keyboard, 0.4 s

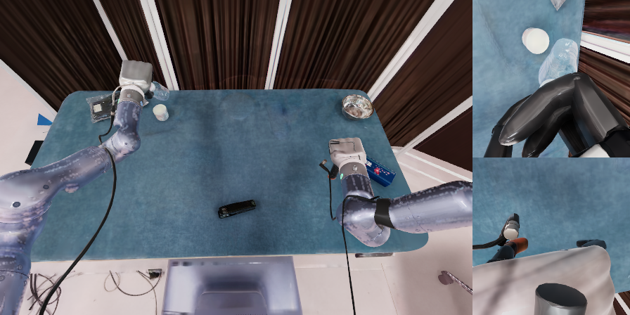R 310 594 302, 0 100 7, 19 -7 98, 72, tips 1 82 133, -7 142 150, -15 76 83, -32 81 78, -49 78 72. L -277 514 546, 14 89 43, -2 -44 90, 31, tips 6 92 119, 25 121 143, 24 81 83, 41 86 74, 58 82 68. Camera 725, 1 88 48, 100 -1 0

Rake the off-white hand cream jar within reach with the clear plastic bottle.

R> z6 L> a6 r1 w6 i1 x31
